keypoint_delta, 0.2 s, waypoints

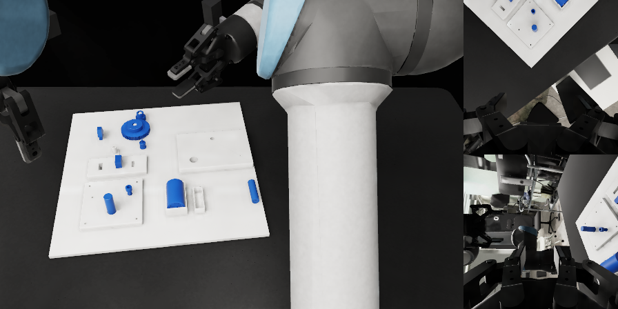R -82 477 666, -69 20 -69, 7 97 21, 38. L -273 402 435, -2 100 -1, 77 1 -64, 85. Camera 697, 1 70 71, 100 -1 0

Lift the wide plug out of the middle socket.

R511498510486468519480462501 L500500500
